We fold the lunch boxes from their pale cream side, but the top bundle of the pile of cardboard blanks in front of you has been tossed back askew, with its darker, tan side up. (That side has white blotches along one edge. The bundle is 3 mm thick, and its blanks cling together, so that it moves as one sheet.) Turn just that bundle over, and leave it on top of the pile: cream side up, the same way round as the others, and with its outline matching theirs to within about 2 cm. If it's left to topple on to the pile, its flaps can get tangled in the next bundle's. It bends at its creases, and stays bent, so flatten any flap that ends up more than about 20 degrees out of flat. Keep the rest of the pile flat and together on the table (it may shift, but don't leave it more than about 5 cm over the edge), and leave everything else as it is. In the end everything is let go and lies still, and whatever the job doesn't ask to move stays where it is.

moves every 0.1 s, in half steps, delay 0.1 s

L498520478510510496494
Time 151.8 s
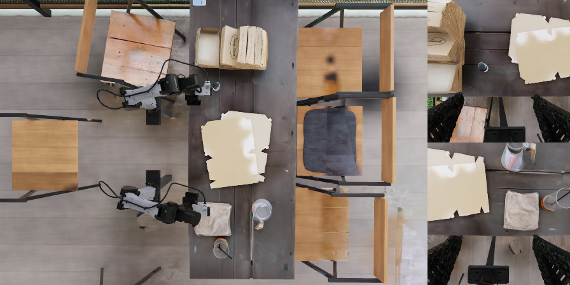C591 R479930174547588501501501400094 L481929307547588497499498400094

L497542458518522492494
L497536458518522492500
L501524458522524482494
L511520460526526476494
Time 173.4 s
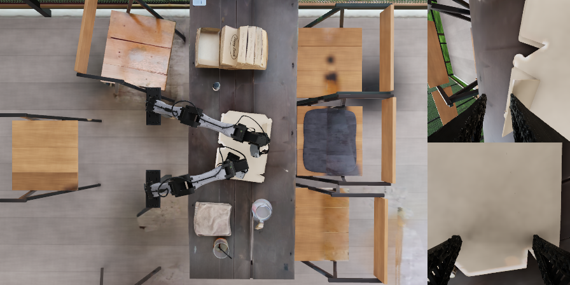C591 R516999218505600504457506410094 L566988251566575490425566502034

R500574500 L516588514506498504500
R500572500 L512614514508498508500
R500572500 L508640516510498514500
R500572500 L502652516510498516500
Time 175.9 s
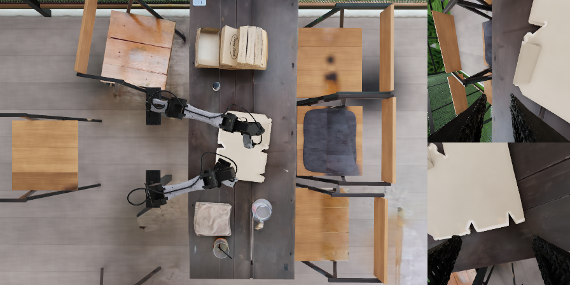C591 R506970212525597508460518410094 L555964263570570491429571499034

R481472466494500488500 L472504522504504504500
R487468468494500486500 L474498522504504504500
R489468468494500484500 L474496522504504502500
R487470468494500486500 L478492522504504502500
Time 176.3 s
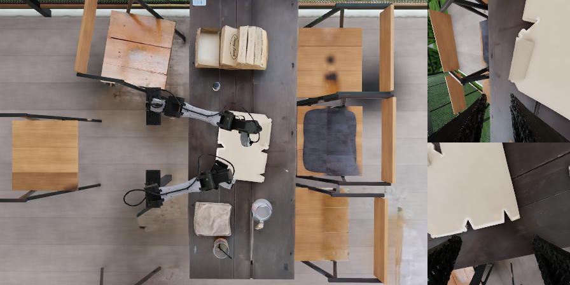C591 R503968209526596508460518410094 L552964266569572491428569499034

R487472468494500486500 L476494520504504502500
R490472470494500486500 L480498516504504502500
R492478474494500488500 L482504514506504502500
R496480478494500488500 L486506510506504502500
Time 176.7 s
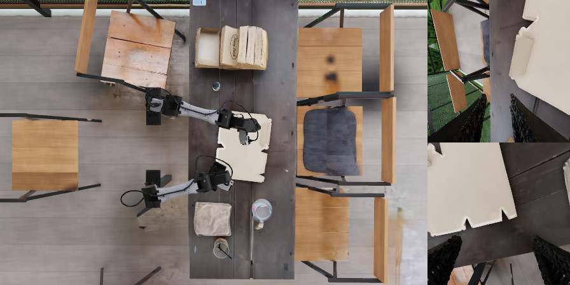C591 R502967208527596508460518410094 L550963267569571490428570499034

R498482478494500488500 L488506510506504502500
R498482478494500488500 L490504510
R498482478494500488500 L490504510
R502480482496500488500 L492502508
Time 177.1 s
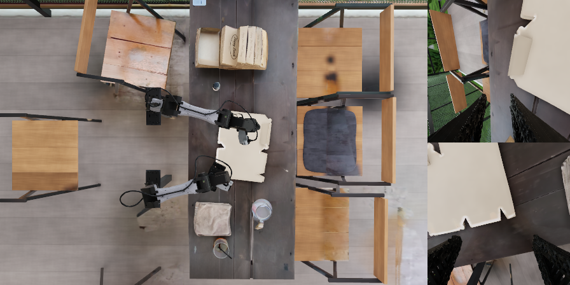C591 R501967207527596507461518410094 L550963268569572491428569500034

R506484490498500490500 L496500506
R508494496498500494500
R506502500
R504504502
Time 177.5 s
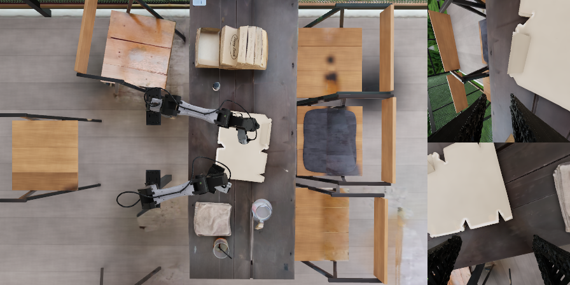C591 R501964205532595505461518410094 L549963269569572491428569502034

R502504502
R500504502
R500504502
hold
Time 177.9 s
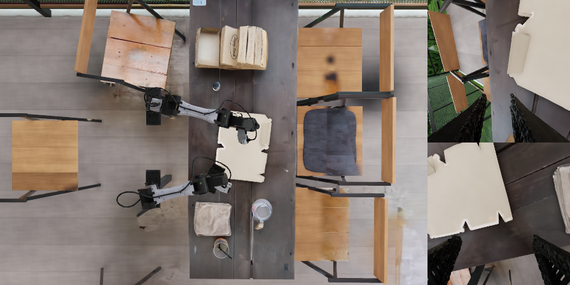C591 R501964205533594505461518410094 L549963269569572491428569502034

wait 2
L514526490502500506489
L528550478504502510489
L538564473506502512494
L551590465508502516488
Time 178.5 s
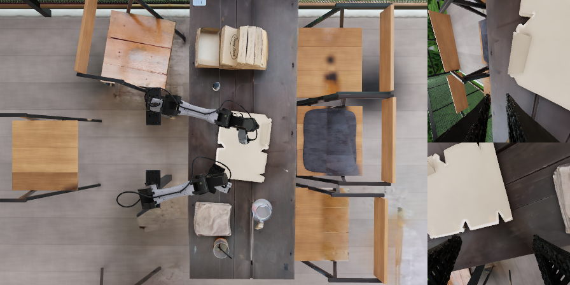C591 R501964205533594505461518410094 L551963268569572491428569502024

L547612465510502522488
L543608463510504522493
L539606459512504522487
L539604457512504520488
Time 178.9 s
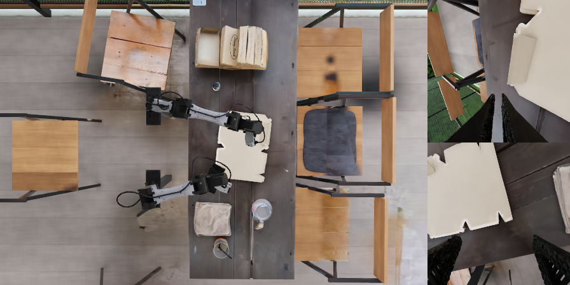C591 R501964205533594505461518410094 L559974265564576492424565504007

L535602459512504520500
L518616470512502518500
L504624482512502516500
L498616490510500514500
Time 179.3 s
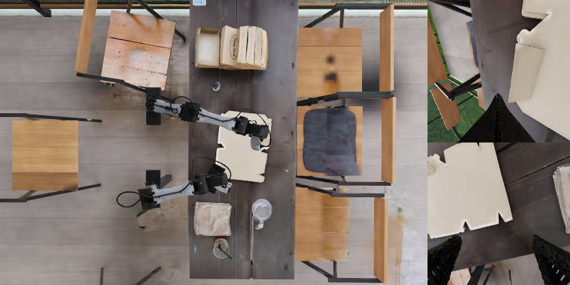C591 R501964205533594505461518410094 L565982261561579492421561506000

L502610488508500510500
L510606488508500506500
L512600488508500504500
L510590488508500504500
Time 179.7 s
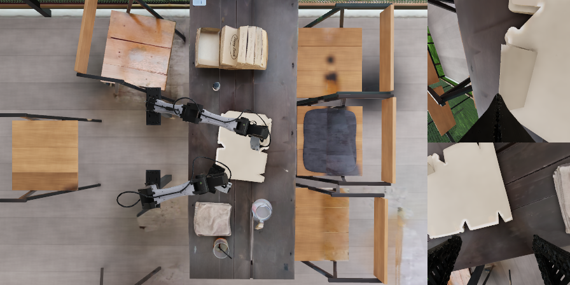C591 R502964205532595505461518410094 L565990261558581492419558507000

L508582490508500504500
L506578490506500504500
L506578490506500504500
L506580490508500504500
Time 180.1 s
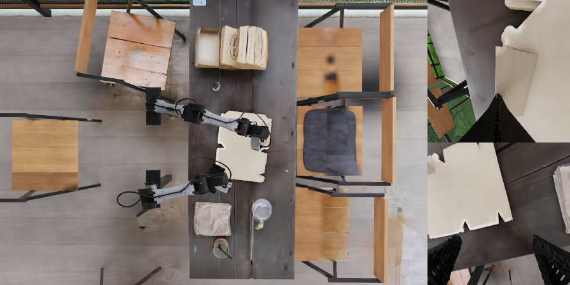C591 R502964205532595505461518410094 L566994260558581492419558507000

L506584492508500504500
L504582492508500506500
L502578492508500506500
L500574492508500506500
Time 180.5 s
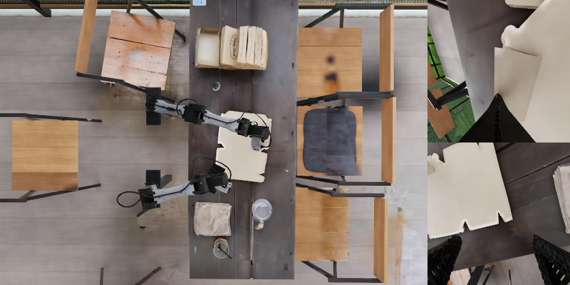C591 R502964205532595505461518410094 L567996260558581492420559507000

L500568492508500506500
L500566492506500506500
L500566492506498506500
L500566492506498506500
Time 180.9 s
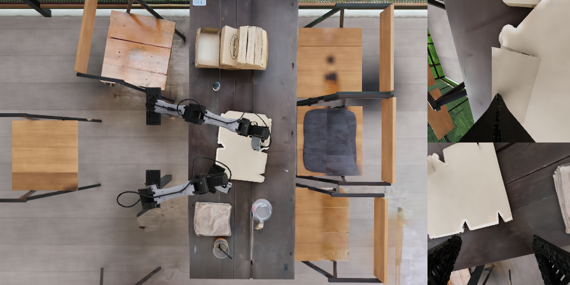C591 R502964205532595505461518410094 L567997260558581492419559507000

L498560494506500506500
L494544494506500506500
L494524494
L492522496
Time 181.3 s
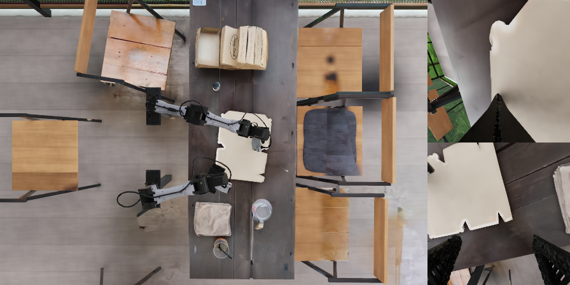C591 R502964205532595505461518410094 L568999260558581494419559508000

L490522498
L488520500500502506500
L488520500500502506500
L488486500500502506500
L488450500500502506500
L480404506500500506514
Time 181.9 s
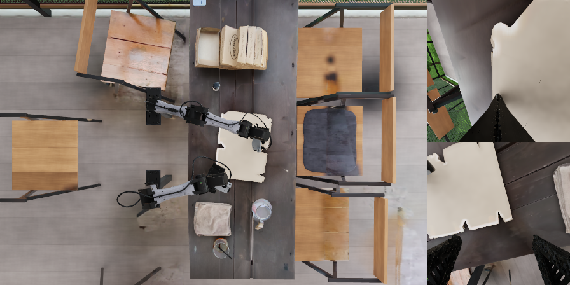C591 R502964205532595505461518410094 L568999259558581495419559508000

L472358510500500504510
L458326521498500498522
L468340517496500492513
L478356514494500488508
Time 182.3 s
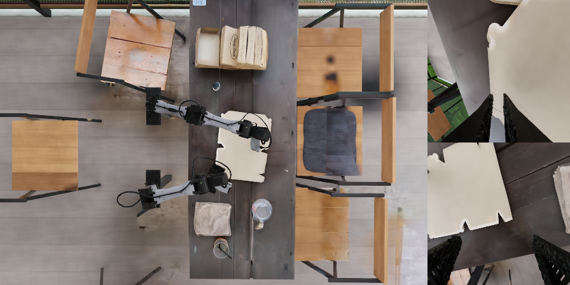C591 R502964205532595505461518410094 L564998260552586497415552510017

L474334522494500484500
L476360522494500486511
L447344539494500486511
L461354533492500484506
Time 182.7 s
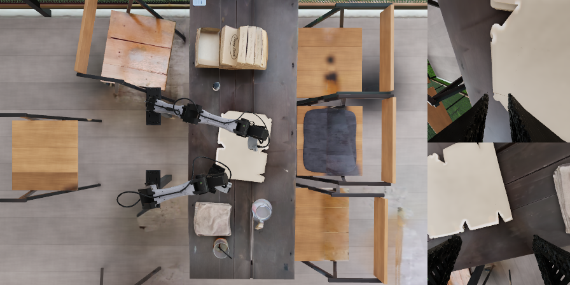C591 R502964205532595505461518410094 L559988262550587498414550510032

L441338545492502482500
L469352536490500478500
L479376534492500480500
L504392522490498478500
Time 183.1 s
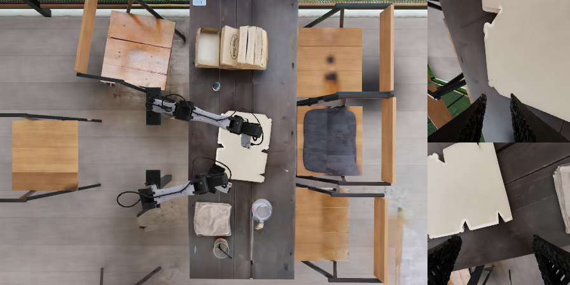C591 R502964205532595505461518410094 L550979265549587497413549512035

L504412516492498482500
L504414514492498482500
L504414516492498482500
L504416514492498482500
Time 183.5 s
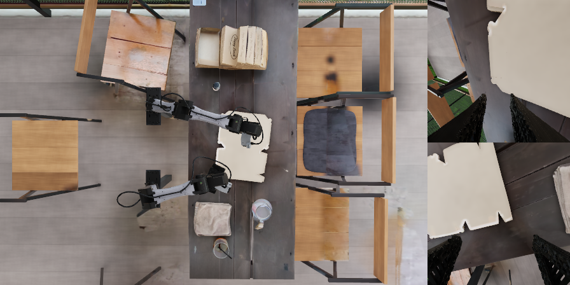C591 R502964205532595505461518410094 L550977266550587497414550511035

L504420510494500482500
L504438504496500486500
L504466498498502492500
L504494496
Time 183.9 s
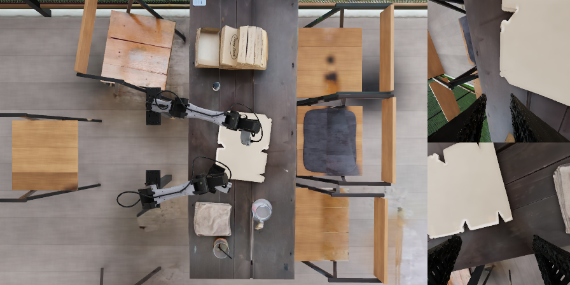C591 R502964205532595505461518410094 L550967268555583495417556509035

L506504496
L504504496
L504504498
L504504498
L504504498
L504504498
L504504498
L504504498
L504504498
L504504498
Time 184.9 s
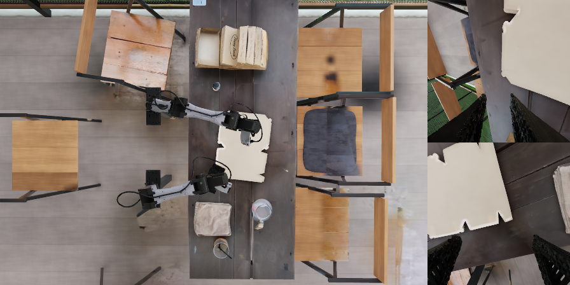C591 R502964205532595505461518410094 L550966268556583494418556509035

L502506498
L502510498
L500512500
L500510500
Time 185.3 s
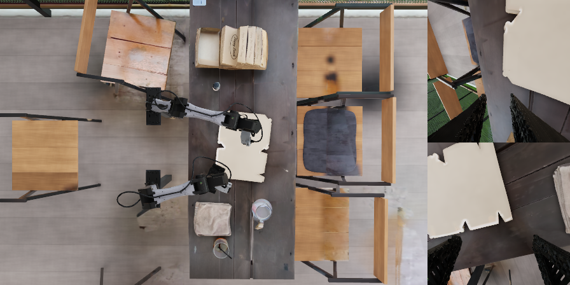C591 R502964205532595505461518410094 L551965268557582494418557509035

L500508500
L500506500
hold
hold
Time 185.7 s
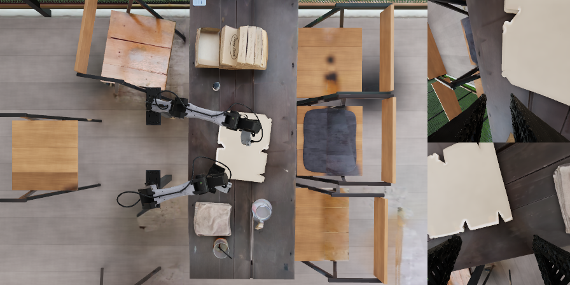C591 R502964205532595505461518410094 L551967268556583494418556509035

hold
hold
hold
hold
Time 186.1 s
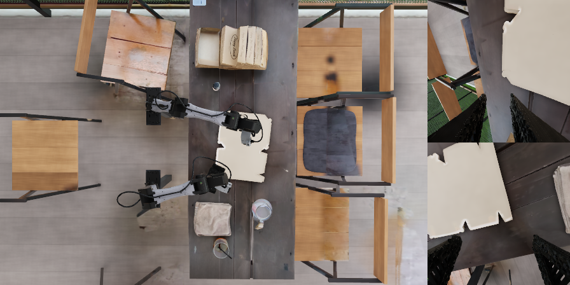C591 R502964205532595505461518410094 L551966268556583494418556509035

hold
hold
hold
hold
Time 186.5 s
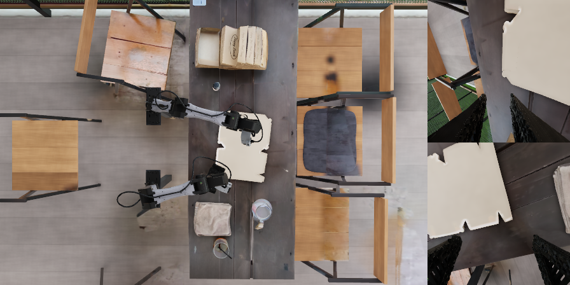C591 R502964205532595505461518410094 L551966268556583494418556509035

hold
hold
hold
hold
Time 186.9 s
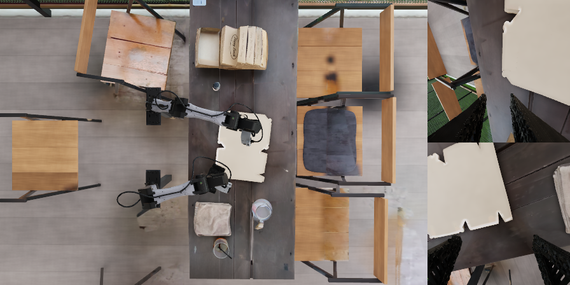C591 R502964205532595505461518410094 L551966268556583494418556509035

done
